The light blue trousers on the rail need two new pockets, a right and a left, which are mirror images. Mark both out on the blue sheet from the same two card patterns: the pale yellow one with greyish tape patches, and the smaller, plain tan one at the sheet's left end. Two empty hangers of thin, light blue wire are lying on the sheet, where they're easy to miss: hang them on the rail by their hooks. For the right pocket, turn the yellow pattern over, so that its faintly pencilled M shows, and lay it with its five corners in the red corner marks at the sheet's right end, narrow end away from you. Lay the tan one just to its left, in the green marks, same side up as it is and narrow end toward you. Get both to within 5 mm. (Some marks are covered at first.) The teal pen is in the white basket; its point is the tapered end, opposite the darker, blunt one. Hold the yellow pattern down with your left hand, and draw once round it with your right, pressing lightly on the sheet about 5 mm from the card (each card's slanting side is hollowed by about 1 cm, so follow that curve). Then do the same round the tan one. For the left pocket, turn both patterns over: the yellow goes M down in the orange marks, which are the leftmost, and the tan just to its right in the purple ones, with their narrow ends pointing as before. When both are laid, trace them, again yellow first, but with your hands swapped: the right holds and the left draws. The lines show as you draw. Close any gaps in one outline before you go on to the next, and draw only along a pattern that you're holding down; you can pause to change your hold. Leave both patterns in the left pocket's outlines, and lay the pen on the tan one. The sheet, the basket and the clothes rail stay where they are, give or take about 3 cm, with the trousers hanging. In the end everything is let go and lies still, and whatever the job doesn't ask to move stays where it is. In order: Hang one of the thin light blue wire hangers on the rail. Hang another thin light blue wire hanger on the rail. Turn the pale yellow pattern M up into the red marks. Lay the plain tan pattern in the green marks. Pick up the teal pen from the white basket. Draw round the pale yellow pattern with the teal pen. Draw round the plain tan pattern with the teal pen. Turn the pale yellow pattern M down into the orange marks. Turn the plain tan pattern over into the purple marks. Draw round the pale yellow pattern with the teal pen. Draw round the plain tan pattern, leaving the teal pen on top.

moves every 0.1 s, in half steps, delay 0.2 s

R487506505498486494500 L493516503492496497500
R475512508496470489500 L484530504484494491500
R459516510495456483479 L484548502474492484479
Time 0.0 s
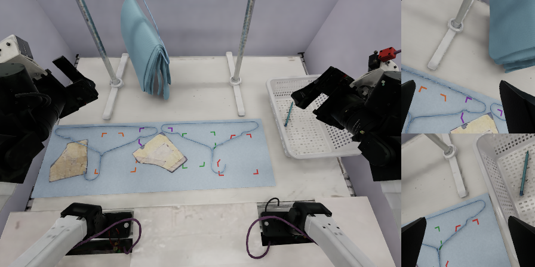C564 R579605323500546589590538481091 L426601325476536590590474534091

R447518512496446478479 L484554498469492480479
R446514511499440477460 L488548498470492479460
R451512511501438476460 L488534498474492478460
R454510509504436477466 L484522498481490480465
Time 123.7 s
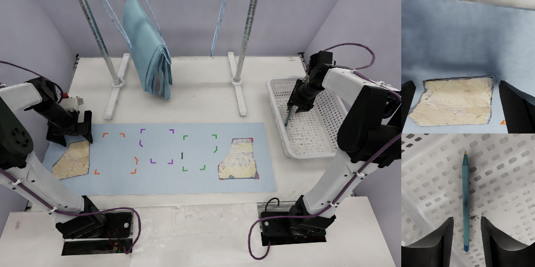C564 R604667356515593532591499459030 L392675320499600503599500513086

L497502499498500501460
L497502499498500501460
L497502499498500501460
hold
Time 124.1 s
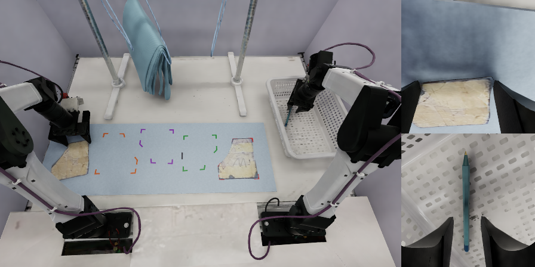C564 R604667356515593532591499459030 L392675321500600503599500513078

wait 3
L498490505503500503490
L496476512509500505490
L498464507505500502490
L501454502503500501490
L501454502
L500456504
L498460505
L498462505
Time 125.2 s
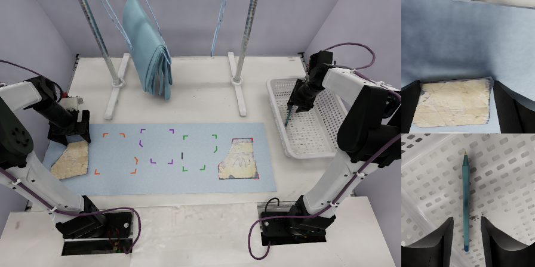C564 R604667356515593532591499459030 L392674320500600502599500513078

L497466508
L498474505
L499488503
hold
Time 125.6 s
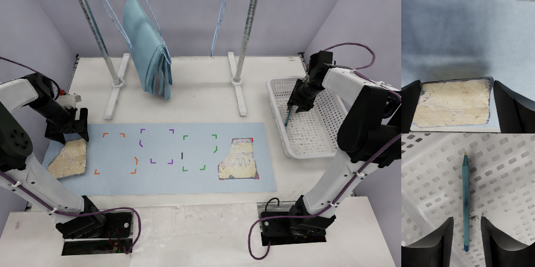C564 R604667356515593532591499459030 L391670321499600504599500513078

L502506499
L500506500
L500506500
L500506500
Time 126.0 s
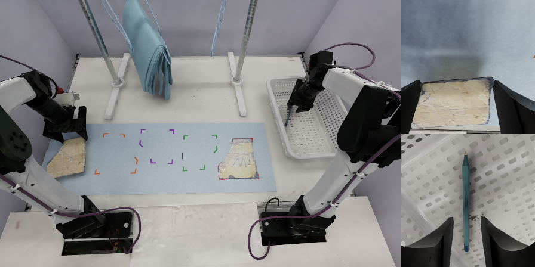C564 R604667356515593532591499459030 L391668321499600505599501513078

L500506500
L500506500
L502506499
L501506497
L501506497
L502506499
L501506497
L501506497
L502504499
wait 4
L520488503498516501490
L542476503498534501490
L560464500496550501490
L567454495496560501490
